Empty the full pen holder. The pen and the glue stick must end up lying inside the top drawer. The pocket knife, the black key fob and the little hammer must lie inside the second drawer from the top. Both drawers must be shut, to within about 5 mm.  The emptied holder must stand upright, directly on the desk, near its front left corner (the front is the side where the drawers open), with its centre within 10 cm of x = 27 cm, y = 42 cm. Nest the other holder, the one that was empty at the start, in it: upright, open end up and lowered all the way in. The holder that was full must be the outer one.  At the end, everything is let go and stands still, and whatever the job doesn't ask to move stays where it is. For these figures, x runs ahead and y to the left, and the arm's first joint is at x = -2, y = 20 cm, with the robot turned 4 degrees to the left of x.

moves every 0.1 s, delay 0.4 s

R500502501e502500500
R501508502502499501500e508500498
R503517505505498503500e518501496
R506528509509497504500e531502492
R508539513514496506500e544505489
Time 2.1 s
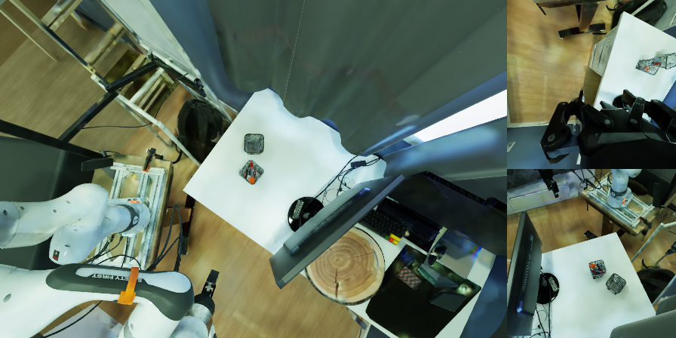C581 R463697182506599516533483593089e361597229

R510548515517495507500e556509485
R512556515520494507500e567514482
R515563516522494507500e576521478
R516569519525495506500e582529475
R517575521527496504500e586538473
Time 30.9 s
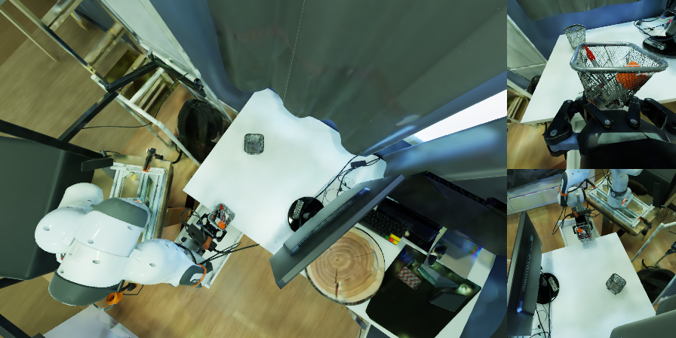C581 R459770234549553569576513436075e417622225

R478507464500500508490
R475514461500500510490
R474522460499500511490
R474528460499500513490
R475535461498499514490
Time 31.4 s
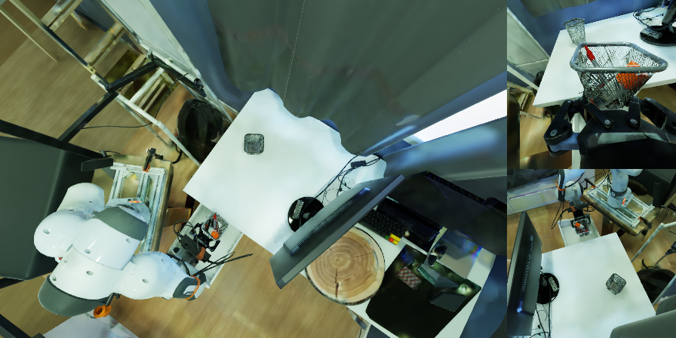C581 R450770223546556569575517436075e416622221

R476539462498498515490
R476542462497498515490
R482536468497498513490
R481537467497498513490
R479538466497498514490
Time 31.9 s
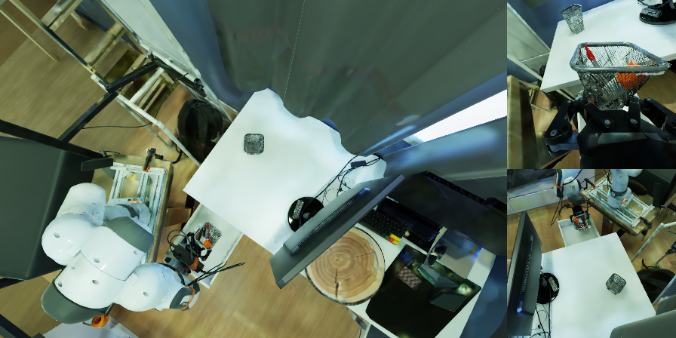C581 R439776212540562567572524435075e418626216

R475541462496498515490
R480535466497498513490
R479536466497498514490
R477538465497498514490
R475542462496498515490
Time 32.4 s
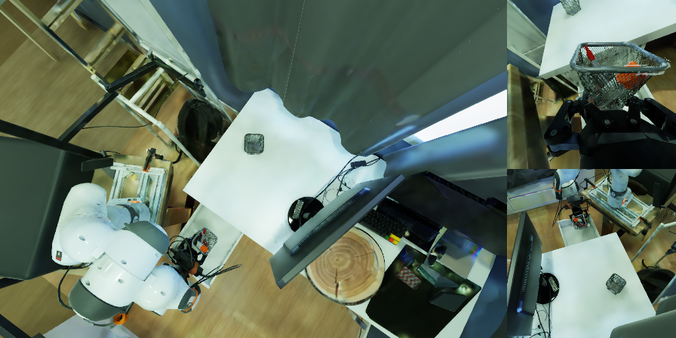C581 R431787205532568566568532434075e424635213

R479535468497498513490
R480540470497498514490
R480544471496498515490
R481545473496498515490
R483552478496497515490
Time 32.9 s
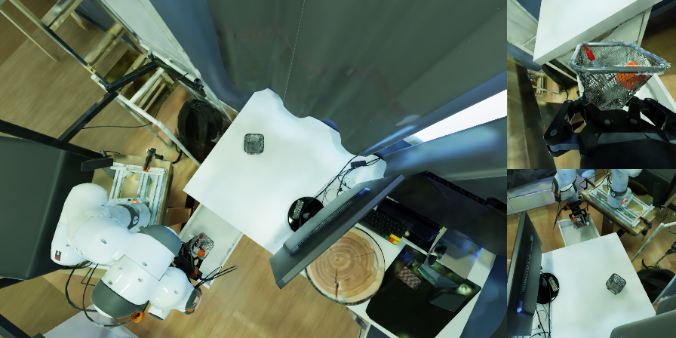C581 R423796197523573565564538434075e429644210

R485557483497497516490
R489554487497497515490
R491555491497500515490
R493555493497503516490
R495548495497509515490
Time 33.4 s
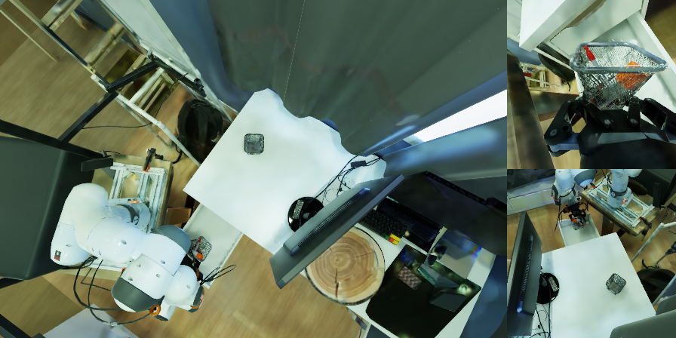C581 R417808191513577562559545433075e433655209

R498541497497514514490
R499533499497518513490
R500526500497520513490
R501521501497522512490
R502519502497524512490
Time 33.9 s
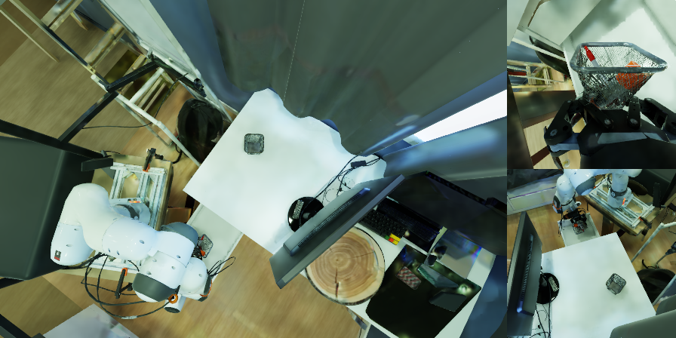C581 R415822193504579562546553429075e436667209

R501516504497525512490
R499514505498526512490
R498512506498526512490
R499510506498526511490e500501499
R500509506498526511490
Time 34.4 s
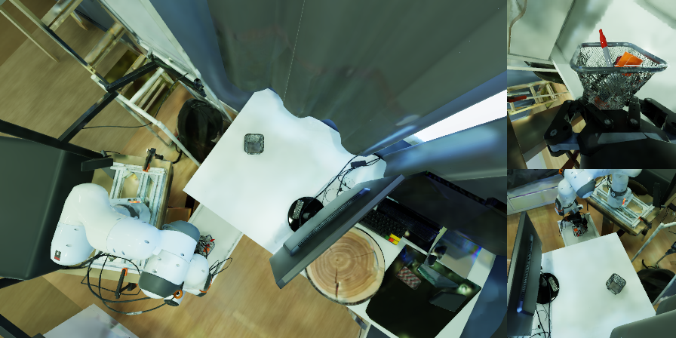C581 R416827196510580559517557420075e436671210

R500508506498526511490
R500507507498526511490
R501506507498527511490
R502504507498527511490
R502503507498527511490
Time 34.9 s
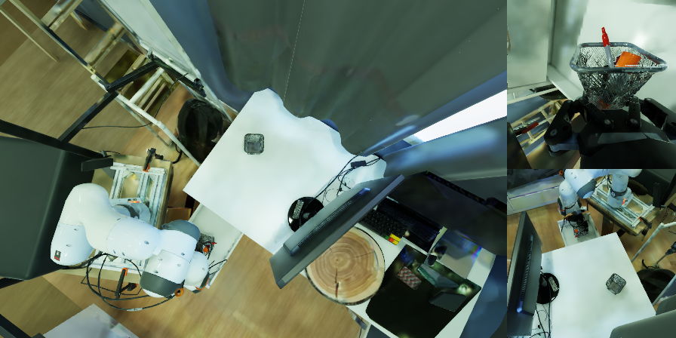C581 R417830200519582554483557420075e437671211

R502502507498527511490
R502502507498527511490
R502502507498527511490
R502502507498527511490
R502502506498527511490
